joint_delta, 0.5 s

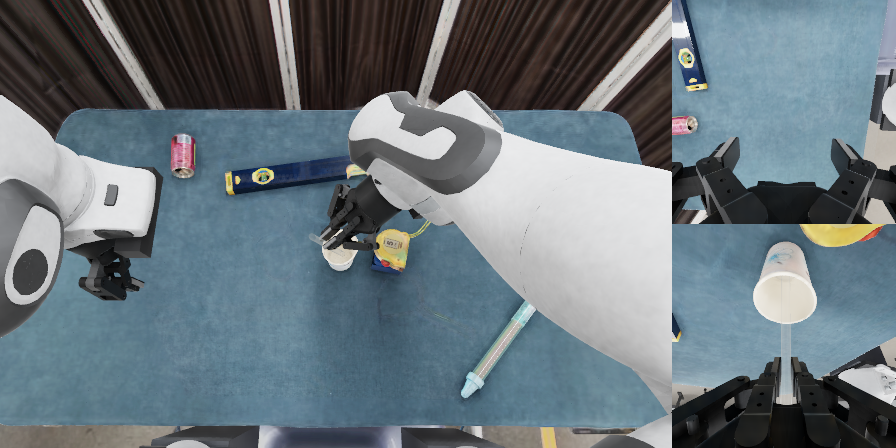R joints 17 8 -1 -135 50 121 0, 408 0 154, -29 60 -74, -90 -43 1, 11. L joints 1 -42 0 -154 -1 114 45, 333 254 308, 2 -1 -100, -100 -2 -2, 85. Camera 172 -12 846, 36 1 -93, 2 -100 0

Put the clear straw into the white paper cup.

R500521503500517514477500
